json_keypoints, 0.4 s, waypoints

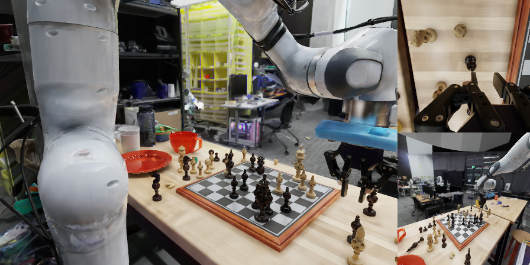R 484 -243 118, 0 0 -100, 0 100 0, 28. Camera -104 -389 395, 64 72 -25, 75 -67 -1
{"arm": {"points": [483.9, -243.1, 238.1, 483.6, -267.1, 118.1, 483.7, -218.7, 118.1]}}

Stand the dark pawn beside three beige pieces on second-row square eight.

{"arm": {"points": [490.0, -259.8, 215.8, 490.0, -283.9, 95.8, 490.1, -235.6, 95.8]}}
